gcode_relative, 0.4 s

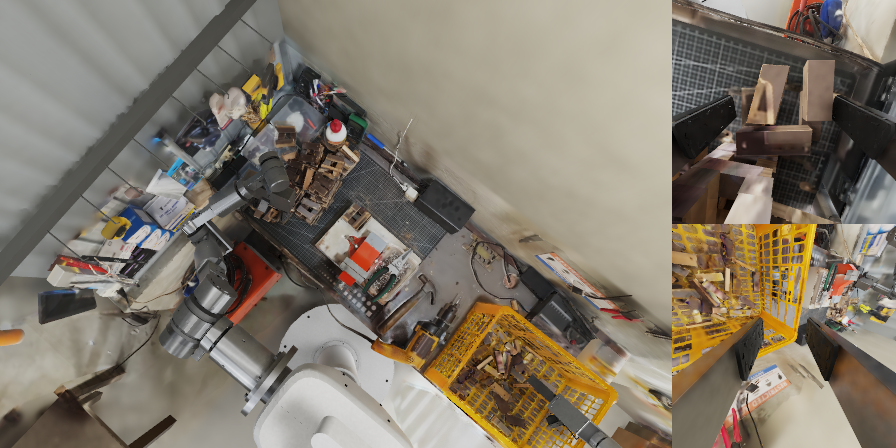R 375 -360 341, 17 62 -77, -6 78 62, 40. L 313 544 28, -30 -7 -95, -23 97 1, 94. Camera 235 189 1533, 12 10 -99, 62 -78 0

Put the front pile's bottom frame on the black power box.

T2 G91 G1 X-1.2 Y1.8 Z-3.0 A0.2 B-0.2 C0.1 S39.5
